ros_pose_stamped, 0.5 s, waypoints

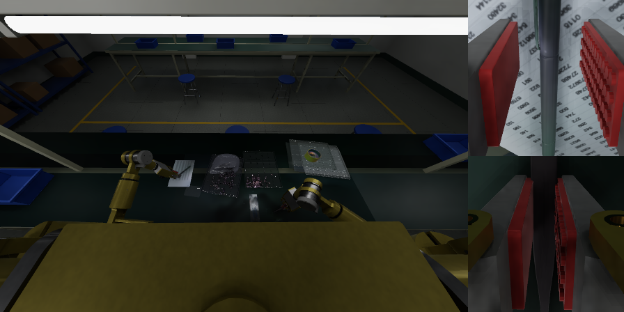R 254 -303 15, 0 0 -100, -92 -39 0, 9. L 470 387 24, 23 -22 -95, 67 74 0, 27. Base. Camera 63 1 839, 56 0 -83, -1 -100 0
right_pose: {position: {x: 0.2535, y: -0.3032, z: 0.0146}, orientation: {x: -0.832, y: 0.554, z: 0.002, w: 0.000}}
right_gripper: {position: 0.0087}
left_pose: {position: {x: 0.4695, y: 0.3874, z: 0.0237}, orientation: {x: 0.354, y: 0.921, z: -0.060, w: 0.149}}
left_gripper: {position: 0.0270}
base: {forward: 0.0000, left: 0.0000, turn_left: 0.000}

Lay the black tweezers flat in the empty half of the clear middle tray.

right_pose: {position: {x: 0.2590, y: -0.3039, z: 0.0470}, orientation: {x: -0.832, y: 0.555, z: 0.003, w: 0.000}}
right_gripper: {position: 0.0037}
left_pose: {position: {x: 0.4630, y: 0.3885, z: 0.0447}, orientation: {x: 0.353, y: 0.921, z: -0.060, w: 0.150}}
left_gripper: {position: 0.0294}
base: {forward: 0.0000, left: 0.0000, turn_left: -0.002}
